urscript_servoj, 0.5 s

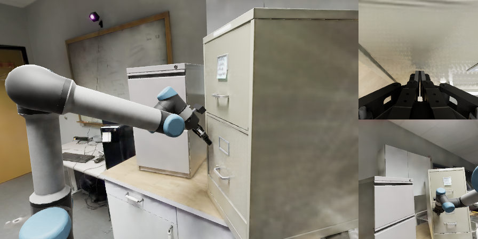R joints -209 -85 108 -150 -100 12, 590 -220 321, 44 -43 -79, -70 -71 0, 1. Camera -173 -571 613, 82 53 -22, 54 -84 -6
servoj([-3.6444, -1.4851, 1.8839, -2.6134, -1.7429, 0.2181])
rq_move(252)

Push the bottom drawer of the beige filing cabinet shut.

servoj([-3.5908, -1.6731, 2.0033, -2.5402, -1.7748, 0.2623])
rq_move(51)
